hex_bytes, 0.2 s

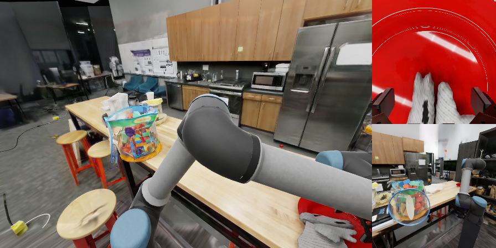R 514 547 303, 0 100 0, -6 0 -100, 85. Camera 588, -3 43 90, 100 6 0

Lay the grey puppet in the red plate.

7FD80182E800800800003
